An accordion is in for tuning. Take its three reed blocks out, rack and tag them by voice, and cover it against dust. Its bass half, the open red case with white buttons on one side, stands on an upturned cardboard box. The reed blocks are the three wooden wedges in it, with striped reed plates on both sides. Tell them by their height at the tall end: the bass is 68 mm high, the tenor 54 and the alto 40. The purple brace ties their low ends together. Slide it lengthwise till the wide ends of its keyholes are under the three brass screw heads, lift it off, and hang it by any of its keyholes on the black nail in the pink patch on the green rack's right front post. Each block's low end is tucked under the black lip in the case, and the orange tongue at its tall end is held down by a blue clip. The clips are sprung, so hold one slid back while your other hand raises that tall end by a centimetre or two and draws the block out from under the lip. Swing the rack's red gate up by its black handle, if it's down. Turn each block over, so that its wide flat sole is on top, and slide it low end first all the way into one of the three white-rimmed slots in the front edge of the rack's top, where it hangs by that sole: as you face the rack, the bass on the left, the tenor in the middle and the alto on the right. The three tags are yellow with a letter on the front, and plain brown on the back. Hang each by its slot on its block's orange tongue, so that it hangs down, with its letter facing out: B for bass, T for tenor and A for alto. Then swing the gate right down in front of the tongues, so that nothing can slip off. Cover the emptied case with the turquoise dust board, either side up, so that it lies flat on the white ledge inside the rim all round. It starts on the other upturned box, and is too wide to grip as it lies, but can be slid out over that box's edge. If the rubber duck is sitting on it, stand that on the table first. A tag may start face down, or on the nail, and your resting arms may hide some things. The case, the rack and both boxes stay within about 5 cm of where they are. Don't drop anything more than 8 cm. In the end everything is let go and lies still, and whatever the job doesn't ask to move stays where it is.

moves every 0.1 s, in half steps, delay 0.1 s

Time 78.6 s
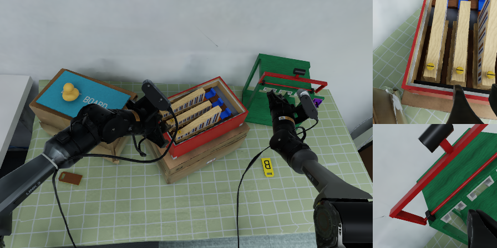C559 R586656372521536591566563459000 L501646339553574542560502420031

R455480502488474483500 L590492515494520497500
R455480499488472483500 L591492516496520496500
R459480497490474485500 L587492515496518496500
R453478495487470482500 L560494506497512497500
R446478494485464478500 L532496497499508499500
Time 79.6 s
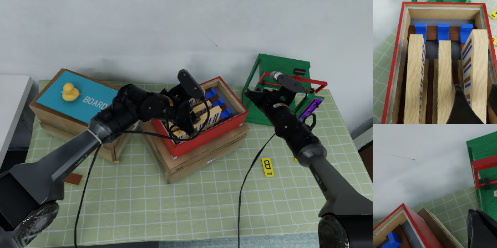C559 R567649371493551586592536487000 L518646345558574534551500414031

R447484478489460479500 L505498494
R450486475491458478500 L503500497
R451488474491458478500
R454488471491456478500
R455490469491456478500
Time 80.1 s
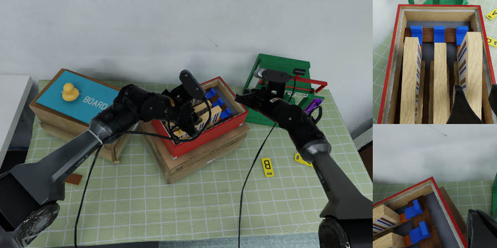C559 R556647367475560576597521515000 L519646344559573533550499413031

R456492468491456478500
R458494466491456478500
R459498465489456479500
R462502465489456479500
R475506474491470486500
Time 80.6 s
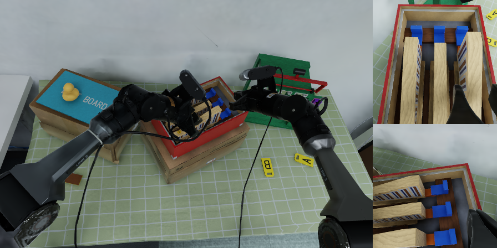C559 R547644361463568563590508544000 L519646344559573533550499413031

R479508475491474489500
R481510477493474490500
R479508475494474489500
R485508481494480492500
R488506483494484495500
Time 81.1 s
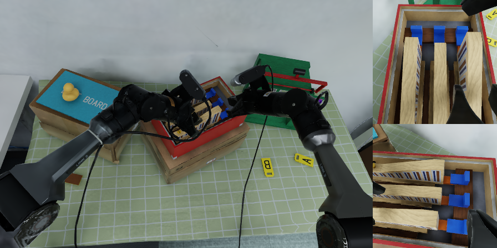C559 R543645357458573554581503559000 L519646344559573533550499413031

R490506485494484495500
R488506483494482495500
R487506482495482493500
R487506482494482492500
R491506486494488495500
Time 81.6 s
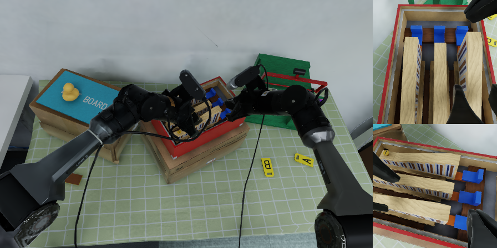C559 R541645355455576547574501568000 L519646344559573533550499413031

R495506490496494499500
R498504493
R500504494
R500504494
R500504494
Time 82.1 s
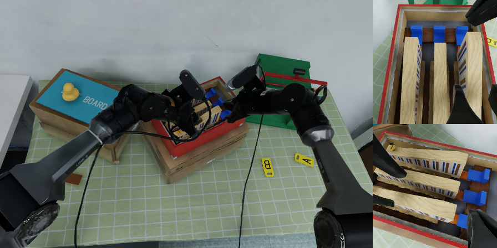C559 R540645354455577546572500570000 L519646344559573533550499413031

R498504496
R498504496
R500504497
hold
hold
hold
